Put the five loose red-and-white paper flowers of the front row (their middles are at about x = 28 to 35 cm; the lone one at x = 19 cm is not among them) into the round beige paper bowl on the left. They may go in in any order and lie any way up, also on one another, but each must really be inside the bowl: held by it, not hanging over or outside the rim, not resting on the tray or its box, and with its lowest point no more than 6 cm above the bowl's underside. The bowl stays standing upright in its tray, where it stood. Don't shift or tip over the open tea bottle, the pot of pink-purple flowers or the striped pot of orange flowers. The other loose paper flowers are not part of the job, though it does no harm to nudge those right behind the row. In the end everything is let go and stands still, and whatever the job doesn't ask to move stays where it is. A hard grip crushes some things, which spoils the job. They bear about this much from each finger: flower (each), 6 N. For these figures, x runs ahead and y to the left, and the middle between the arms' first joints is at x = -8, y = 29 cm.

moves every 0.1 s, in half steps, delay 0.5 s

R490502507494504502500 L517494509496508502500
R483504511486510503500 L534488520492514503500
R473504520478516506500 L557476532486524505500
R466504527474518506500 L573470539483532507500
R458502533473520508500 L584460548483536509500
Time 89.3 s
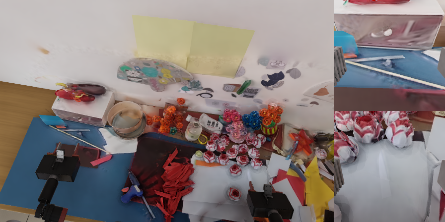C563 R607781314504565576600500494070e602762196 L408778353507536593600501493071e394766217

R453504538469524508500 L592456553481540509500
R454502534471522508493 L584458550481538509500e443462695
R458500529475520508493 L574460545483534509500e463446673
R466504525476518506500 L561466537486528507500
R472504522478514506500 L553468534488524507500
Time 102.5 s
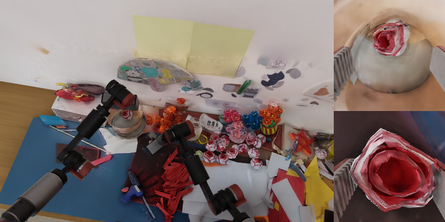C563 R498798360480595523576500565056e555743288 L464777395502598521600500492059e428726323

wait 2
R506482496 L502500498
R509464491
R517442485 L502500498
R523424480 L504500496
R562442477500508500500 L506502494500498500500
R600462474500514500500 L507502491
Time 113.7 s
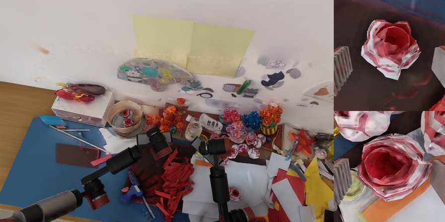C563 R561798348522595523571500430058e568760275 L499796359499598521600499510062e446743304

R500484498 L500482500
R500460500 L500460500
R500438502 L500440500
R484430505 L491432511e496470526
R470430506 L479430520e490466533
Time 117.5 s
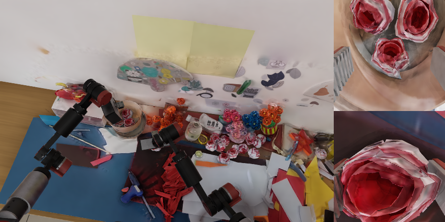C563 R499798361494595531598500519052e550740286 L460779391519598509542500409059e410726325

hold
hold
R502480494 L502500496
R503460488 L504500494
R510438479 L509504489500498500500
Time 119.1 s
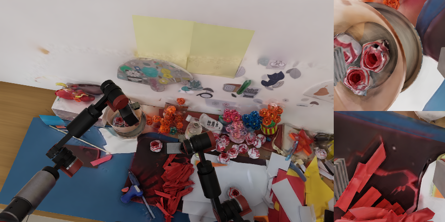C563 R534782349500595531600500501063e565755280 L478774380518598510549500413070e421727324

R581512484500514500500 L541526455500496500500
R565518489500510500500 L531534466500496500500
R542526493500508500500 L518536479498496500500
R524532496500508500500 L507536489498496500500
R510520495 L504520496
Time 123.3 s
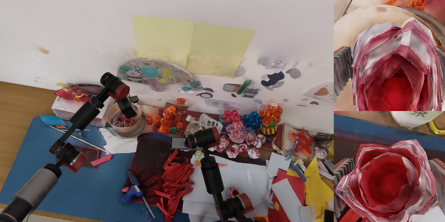C563 R527783356500595530600499501051e561750284 L471782395518598509543501410058e424719327

R462554505 L500504500500500500506
R482552501 L500472500
R492546501 L500444500
R496536500 L486432497e490498503
R498526498 L471430494e482504501
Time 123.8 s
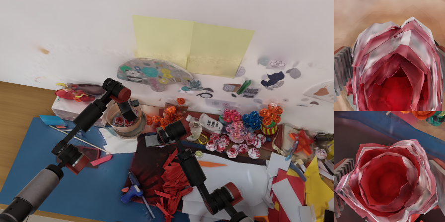C563 R501787360494595531598500519051e552740287 L472791396519598509544500410061e425719326

R498512500500500500510 L463444493
R500502502500500500510 L461456491
R500500500 L475480494
L494498498
hold
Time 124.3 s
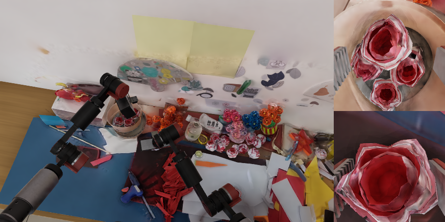C563 R499798361494595531598500519051e550740286 L470777395519598510542501409064e424719327

hold
hold
R502482494 L506500496
R501464488 L509500491500496500500
R507444481 L517502481500492500500
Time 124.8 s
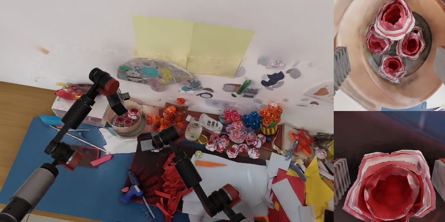C563 R499799360494595530598500519061e550740286 L464772394518598510543501410064e419720327

R512426475 L524504472500490500500
R550432468502500500500 L533508461500486500500
R587446461504500500500 L543508453500482500500
R609468462506502500500 L558510439500476500500
R618482463508500501500 L567512427500470500500
R618486465506500502500 L570512420500470500500
R612486467506502502500 L572512420500472500500
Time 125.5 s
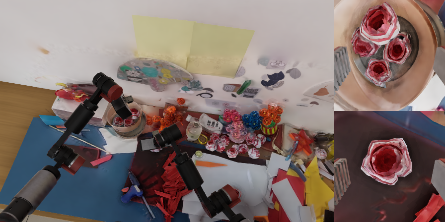C563 R503782355493595532598500520061e553744284 L470773388518598511551500414064e422726324

R596490471 L567514429500474500500
R586490475504500500500 L561514433500474500500
R571488481506500502500 L548524444500478500500
R561492483 L539534457500482500500
R547496486502500500500 L522540474498484500500
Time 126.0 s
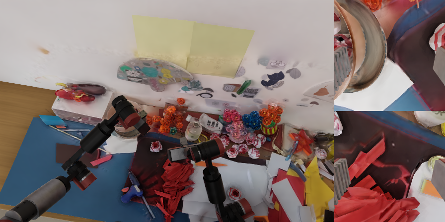C563 R534776345493592538598500519061e567757278 L487775369514598516573500432064e433737315

R537496489 L509540489500488500500
R520498494 L504520498
R504500500 L500504498
hold
hold
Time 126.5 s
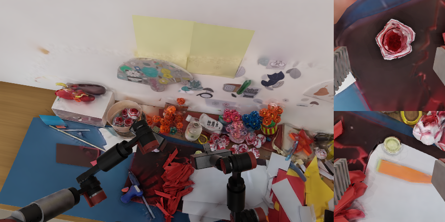C563 R552773340492591541598500519061e578763276 L499782355511598518585500448064e442744306

L501526508
L499550516
L499556514
L501554512
L503544510
L502532506
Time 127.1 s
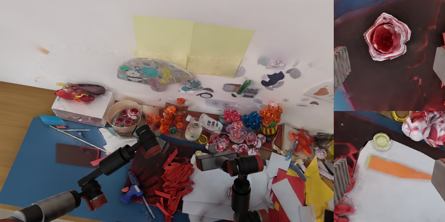C563 R555773339493591541598500519061e581763275 L500787356511598519587500451064e443746303

L500514502500500500487
L500500500500500500487
L500490500500500500494
L500482500
L500460500
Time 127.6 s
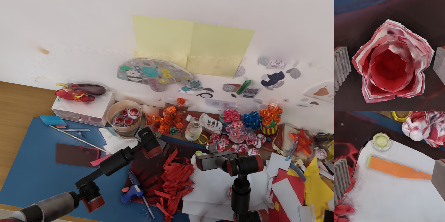C563 R555773339493591541598499519061e581763275 L501800359511598519587500451064e441748302

L500440500
L491430511
L479428520
L487458513
L498490504
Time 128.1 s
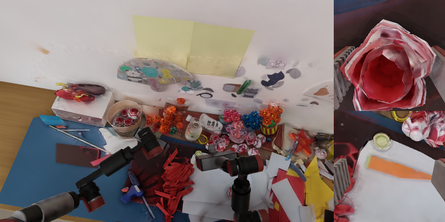C563 R555773339493591541598499519061e581763275 L500796359510598519587501451052e441747303

hold
hold
hold
L489486509500488500500
L479472518500474500500
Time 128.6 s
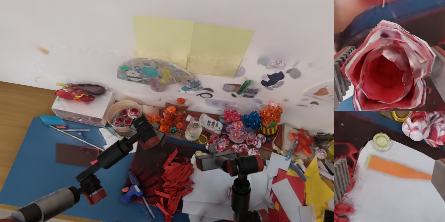C563 R555773339493591541598499519061e581763275 L497782362510598519587500451052e442742307

L459464537500456500500
L442462553500444500500
L427476568500434500500
L416490577500426500500
L412496579500424500500
L412496581500424500500
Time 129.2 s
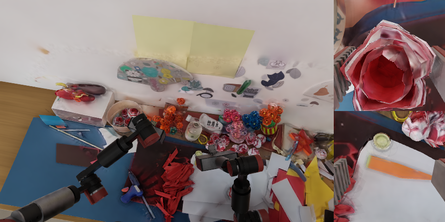C563 R555773339493591541598499519061e581763275 L493778365507598520595499469052e443739309

L414498579500426500500
L417500574502428500500
L438526557502454500500
L459552539500478500500
L479558520500490500500
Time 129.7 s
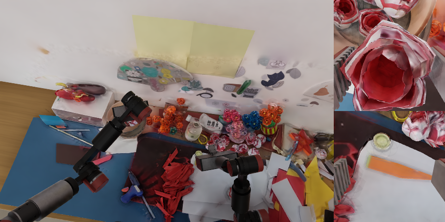C563 R555773339493591541598499519061e581763275 L470776385492598518592500539052e441728316

L492552507
L496540502
L498530500
L498516500500500500508
L498504502500500500508
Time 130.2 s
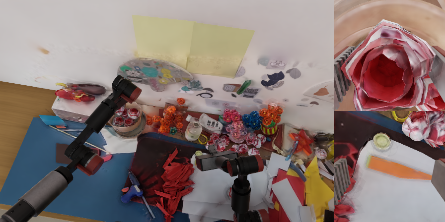C563 R555773339493591541598499519061e581763275 L454785399485598514570500571052e438715323

L500472502e498490504
L500444500
L501422492502502502500
L505408482
L509426457517528511510
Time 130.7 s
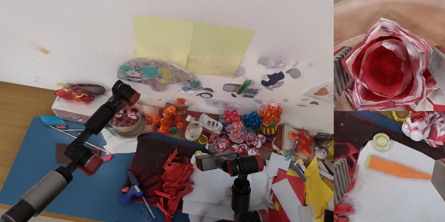C563 R555773339493591541598499519061e581763275 L454792399486598514571500571060e438716323

L513442437535552517511
L516460419538556519500e475646430
L516466415534556520500e465614436
L511476433525544516500
L508480447523534514500
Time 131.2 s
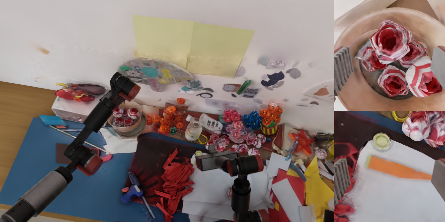C563 R555773339493591541598499519061e581763275 L455771397484596523576498564066e436723320

L504490472513518507500
L500500494
L498500500
hold
hold
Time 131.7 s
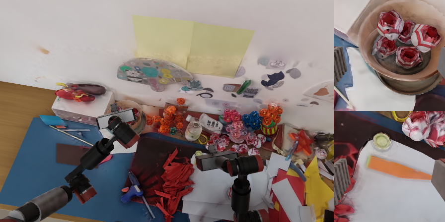C563 R555773339493591541598499519061e581763275 L460761378488582556597499522070e430748308

hold
hold
hold
hold
hold
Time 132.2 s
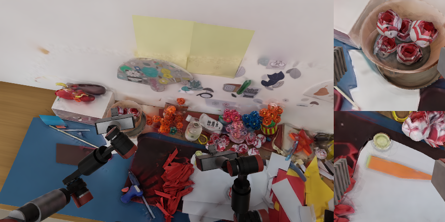C563 R555773339493591541598499519061e581763275 L460761376488581557598500521070e428750306

hold
hold
hold
hold
hold
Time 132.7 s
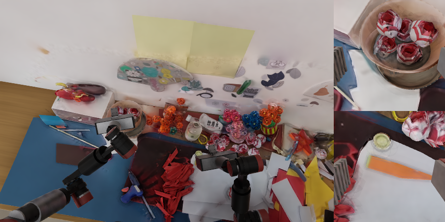C563 R555773339493591541598499519061e581763275 L460761376488581557598500521070e428750306

done
